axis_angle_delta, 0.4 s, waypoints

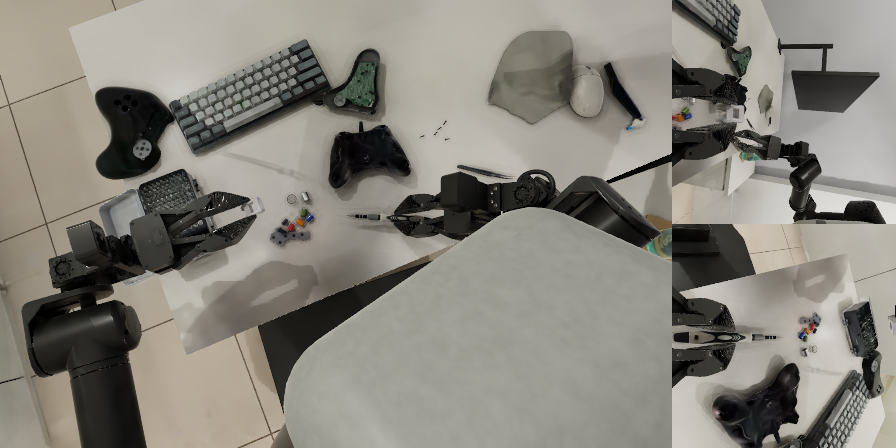R 262 -108 36, 25 61 -75, 93 -37 0, 14. L 332 136 161, 8 -99 -6, -100 -8 5, 23. Camera 165 45 833, 15 -5 -99, -31 -95 0

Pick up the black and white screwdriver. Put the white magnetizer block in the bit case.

right rotation: 0.37 -0.69 0.62 0.1; gripper: 0.0
left position: 0.3 12.0 -8.4; rotation: 1.00 -0.06 0.02 21.4; gripper: 0.0
